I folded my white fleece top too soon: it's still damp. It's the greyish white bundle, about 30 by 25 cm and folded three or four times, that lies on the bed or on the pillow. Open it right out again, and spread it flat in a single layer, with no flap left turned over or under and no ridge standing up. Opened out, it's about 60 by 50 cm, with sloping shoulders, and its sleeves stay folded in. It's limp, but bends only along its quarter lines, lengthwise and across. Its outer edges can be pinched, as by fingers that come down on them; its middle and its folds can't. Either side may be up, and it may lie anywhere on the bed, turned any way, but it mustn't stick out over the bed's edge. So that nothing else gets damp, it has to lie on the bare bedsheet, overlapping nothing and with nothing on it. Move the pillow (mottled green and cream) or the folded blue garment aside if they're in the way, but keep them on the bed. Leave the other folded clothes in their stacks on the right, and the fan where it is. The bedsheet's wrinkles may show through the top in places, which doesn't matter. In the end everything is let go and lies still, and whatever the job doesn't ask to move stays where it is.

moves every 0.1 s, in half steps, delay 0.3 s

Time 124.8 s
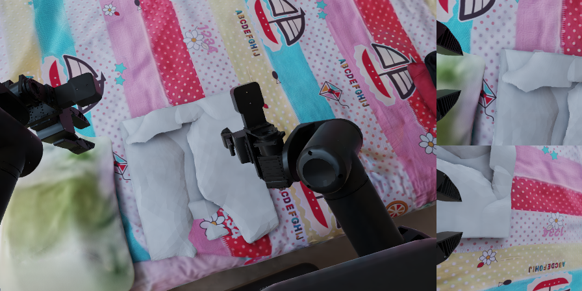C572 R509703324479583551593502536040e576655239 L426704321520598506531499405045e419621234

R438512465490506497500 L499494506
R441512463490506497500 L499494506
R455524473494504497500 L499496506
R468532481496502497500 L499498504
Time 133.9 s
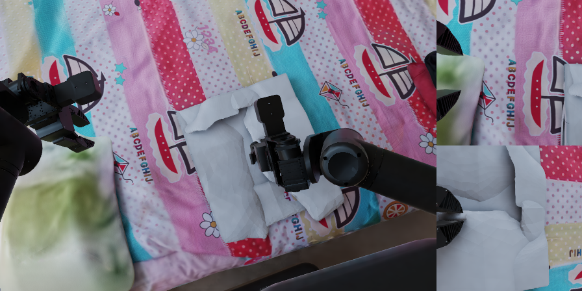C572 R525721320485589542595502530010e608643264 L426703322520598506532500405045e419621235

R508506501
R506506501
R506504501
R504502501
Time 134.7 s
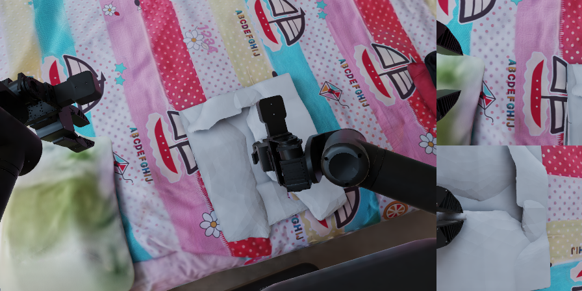C572 R526722321486589542596501529010e608643264 L426703322520598506532500405045e419621235

hold
R500498498500498500531 L524502503507486495490
R500496498500498500531 L547502509513472492490
R499488496500498500525 L562506503514472488493
R497482495500500502510 L562506503516472488500
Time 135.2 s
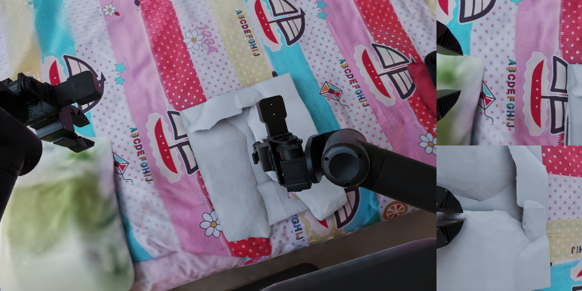C572 R527722321486590542596501529012e609643264 L426703322520598508534501406044e419621234

R505460497 L558506504516470490500
R515442496 L562504503514470488500
R532452515500498502500 L558504502512476490500
R546472529500496500500 L548504501511480492500
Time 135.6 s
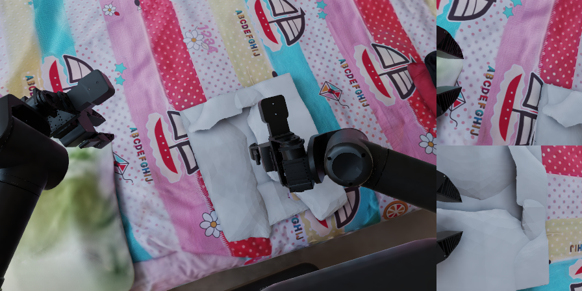C572 R528720320487590542596500529039e610642264 L437704325523594524554508416036e420628227

R555478536 L544504502509480491500
R552478536 L542504502509480491500
R555478538502498502500 L544502504509480491500
R555480536 L542504502509480491500
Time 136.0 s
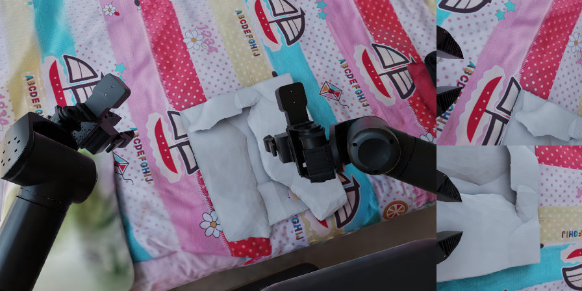C572 R536712323487590542595500530039e618636266 L447704326523590537569512429036e425635222

R556480534500498500500e533472499 L542504502509480491500
R554480534e529472498 L542504500509480491500
R556482534500498502500 L542504502509482491500
R558482534 L542504500509480491500
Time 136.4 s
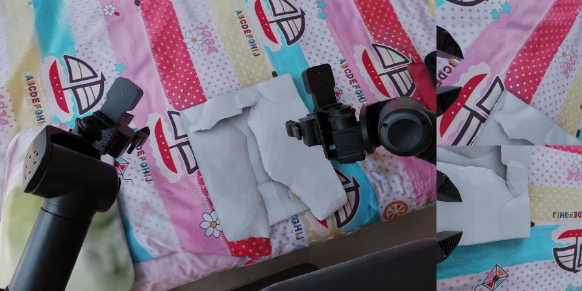C572 R548709331486589543595500531039e626629267 L454705328521586547580513441036e433642219

R558482534500498500500 L540504502511478493500
R556484534 L542504500509480493500
R532490519 L547506499512476490500
R507496505 L553504499514472488500
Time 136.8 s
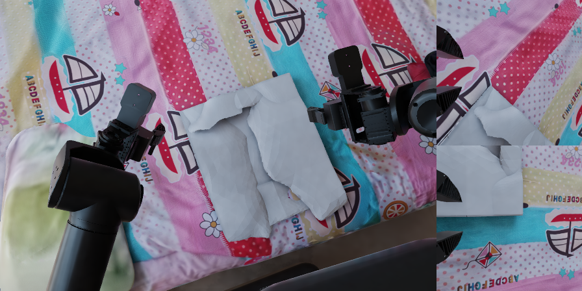C572 R560705338485589542594500533039e632622268 L462705329517580557588513455036e443649215

R494500497 L568510487504474488500
R494500497 L573508486493476491500
R494498497 L564504491493480493500e551502509
R494498497 L562502489493482493500e533500511
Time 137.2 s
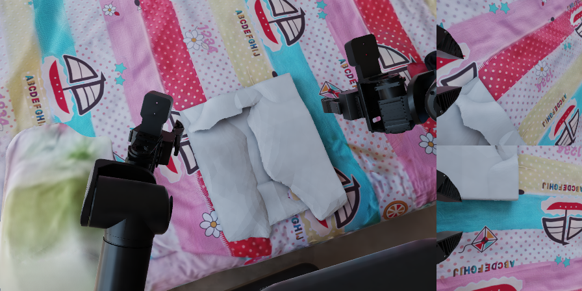C572 R567704342486589543594499533039e635618268 L472706330510574566596511473036e459654210

R494498497 L563502483491482495500
R496498499 L571500484491482493500
L565504483489482492500
L565504483489480494500
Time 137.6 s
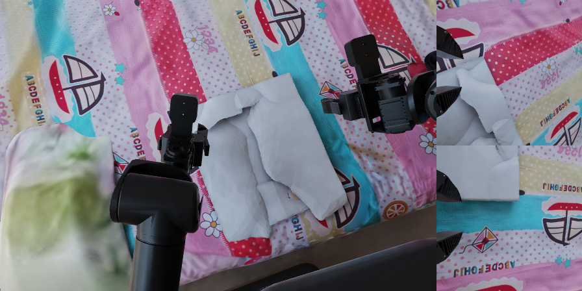C572 R566704342485589542594500533039e635618268 L485707327503578563599505489036e470655211

L561504486491482495500
L565508485489482494500
L567508481489480494500
L565506483491484495500
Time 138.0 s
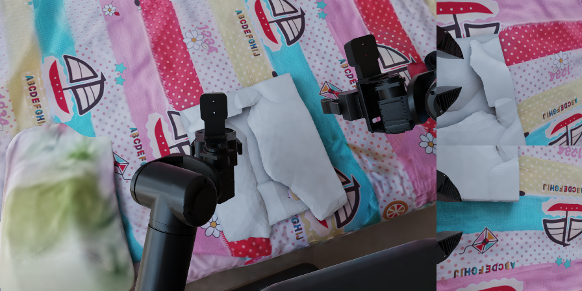C572 R566704342485589542594500533039e635618268 L499707323499582557600499504036e471654216

L555518486490488497500e492490531
L540526489492490497500e490490529
L527528492496492499500
L515518494
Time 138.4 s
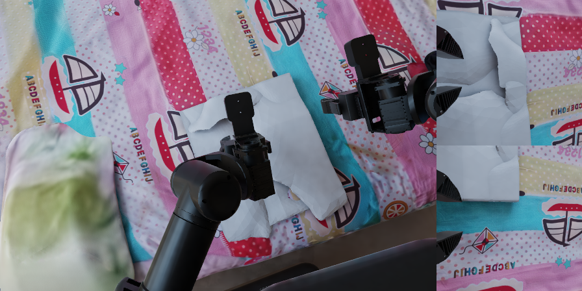C572 R566704342485589542594500533039e635618268 L513708320495587550598494519036e470653221

L509516495
L502520500e479492517
L502522498e475490521
L494516501
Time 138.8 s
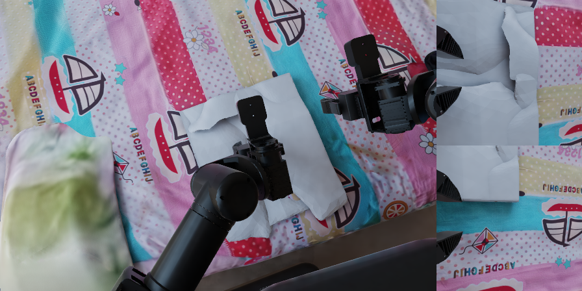C572 R566704342485589542594500533039e635618268 L518713318494588547597494524036e470651224

L500514500
L500514498
L500514498e486494514
L502512498e484492516
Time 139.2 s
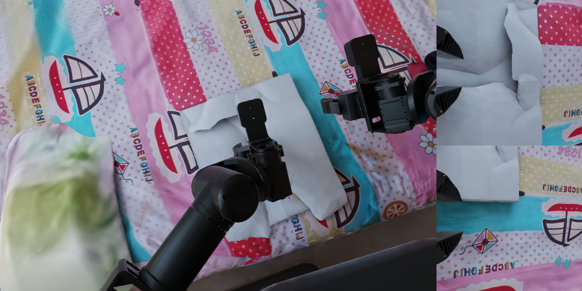C572 R566704342485589542594500533039e635618268 L518716319494588547597494524036e467650227

L496510501
L498506500
L498502498
hold
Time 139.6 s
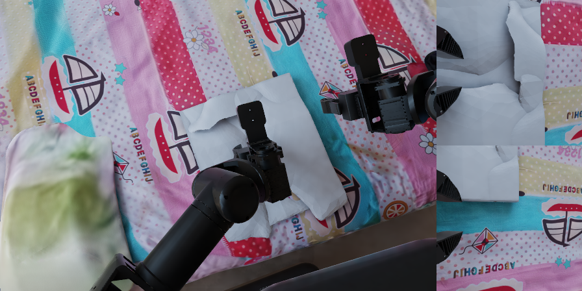C572 R566703342485589542594500533039e635618268 L518718318494588547597494524036e465649228

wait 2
L500506498
L500510498
L500514498
L500510498
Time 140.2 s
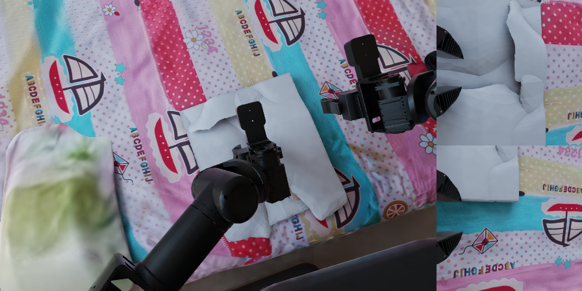C572 R566703342485589542594500533039e635618268 L518719318494588547597494524036e465649228

L500510498e490492515
L502512498e487490518
L496512501
L498508502
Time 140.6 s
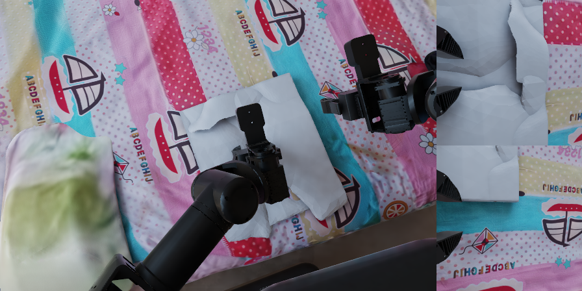C572 R566703342485589542594500533039e635618268 L518721318494588547597494524036e465649229

L498508500
L498510500
L498514500
L500500500
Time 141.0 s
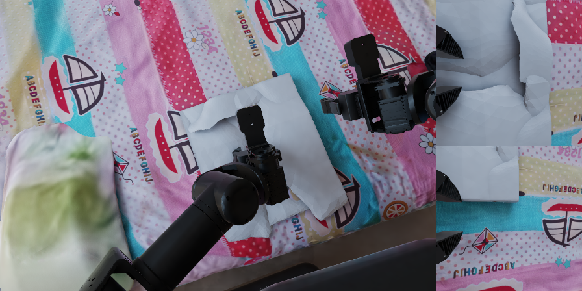C572 R566703342485589542594500533039e635618268 L518723318494588547597494524036e464648231

L500500500
hold
hold
L500502500500500500463
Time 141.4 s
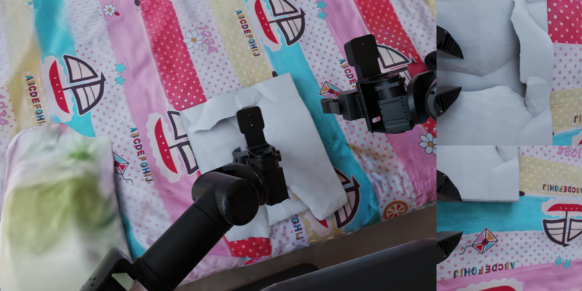C572 R566703342485589542594500533039e635618268 L518724318494588547597494524036e464648231

L500502500500500500463
L502502500500500498474
L499506496500500500491
L499504496498500500491
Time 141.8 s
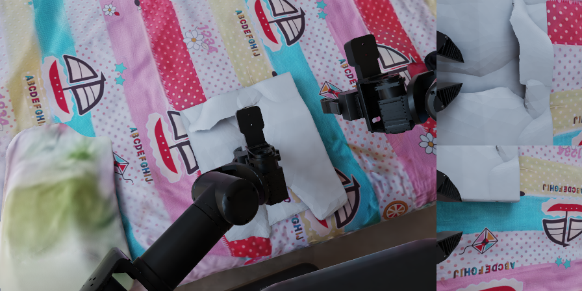C572 R566703342485589542594500533039e635618268 L518723319493588548597494524018e464648231

L499504496498500500491
L499504496
L499504496
L499504496
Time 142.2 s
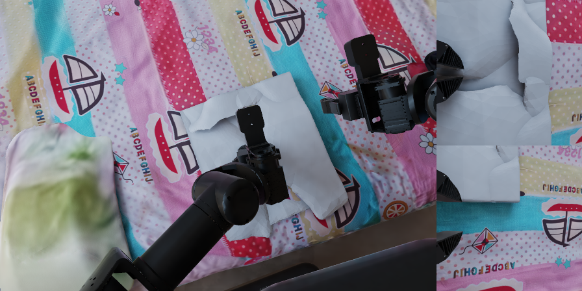C572 R566703342485589542594500533039e635618268 L518723319494588548597493524010e464648231

L498504498
L498502498
L498502498
L498502498
L498502498
hold
L498502498
L498502498
L498502498
L498502498
L498502498
L493472495502500502491
L485444492504500503491
L486426498506498501491
L485420504508498499491
L495446507506500499491
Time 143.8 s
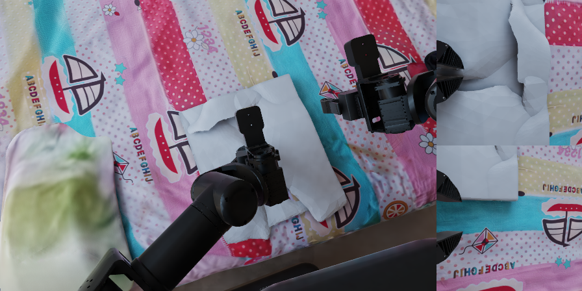C572 R566703342485589542594500533039e635618268 L517721317493588548597495524010e462648230

L501476508
L503488507
L505488509
L505488509
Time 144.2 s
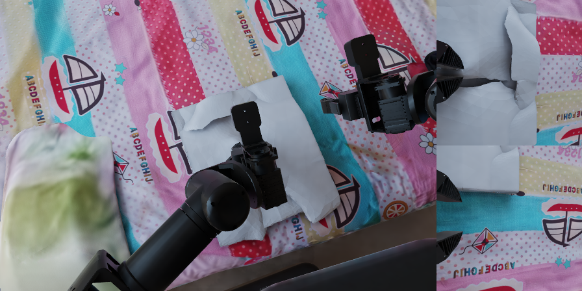C572 R566703342485589542594500533039e635618268 L514711316492587549597495524010e457648228

L503490508
L501492506
L501494504
L501496504
